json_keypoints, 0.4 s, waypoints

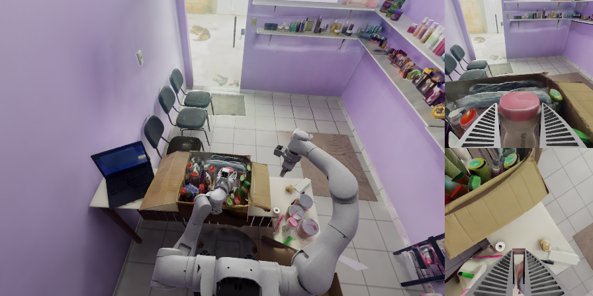R 581 -274 302, 5 0 -100, 84 -54 4, 16. L 589 45 270, 85 -15 -50, -17 -98 0, 70. Camera -105 50 1324, 64 4 -77, 9 -100 2
{"right": {"points": [575.2, -273.5, 422.0, 565.7, -264.2, 301.4, 596.0, -283.8, 302.9]}, "left": {"points": [486.8, 62.9, 329.4, 581.6, 1.0, 269.5, 597.1, 89.2, 269.8]}}

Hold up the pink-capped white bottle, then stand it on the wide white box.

{"right": {"points": [606.0, -130.7, 455.4, 600.4, -121.5, 334.7, 628.4, -140.4, 336.7]}, "left": {"points": [486.8, 62.9, 329.4, 582.0, 3.3, 269.5, 596.6, 86.7, 269.7]}}
